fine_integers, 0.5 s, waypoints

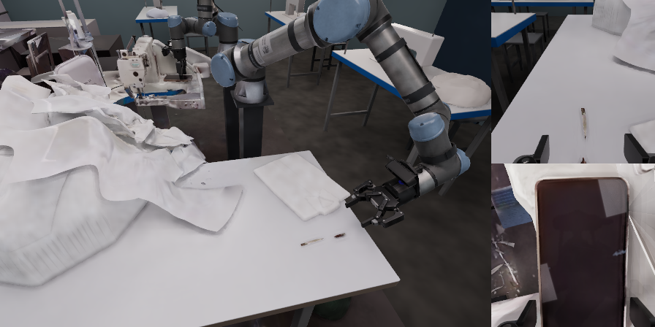R 295 -252 57, 0 0 -100, -23 -97 0, 87. L -152 945 53, 90 8 -42, 8 -100 0, 71. Camera 251 1348 616, -17 -77 -62, -98 21 0
29541,-25175,5743,-31190,3692,13,8676,-15180,94511,5331,-26078,-1126,-16690,7090

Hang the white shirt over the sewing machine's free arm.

29546,-25187,4718,-31177,3790,11,4721,-15183,94515,5329,-26080,-1129,-16681,7052
